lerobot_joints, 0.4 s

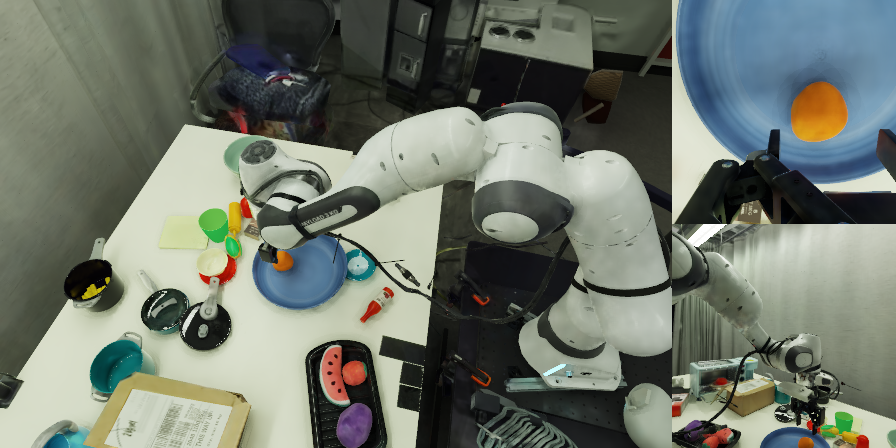R joints 2 36 -7 -94 5 131 -5, 683 -54 89, -1 -1 -100, 4 100 -1, 72. Camera 403 452 975, 15 -57 -81, -97 -25 0
{"j1.pos": 1.5, "j2.pos": 35.9, "j3.pos": -7.0, "j4.pos": -94.4, "j5.pos": 4.7, "j6.pos": 130.8, "j7.pos": -4.6, "grip.pos": 82}

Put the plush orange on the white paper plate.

{"j1.pos": 1.3, "j2.pos": 38.3, "j3.pos": -6.7, "j4.pos": -94.5, "j5.pos": 5.1, "j6.pos": 133.5, "j7.pos": -4.9, "grip.pos": 82}
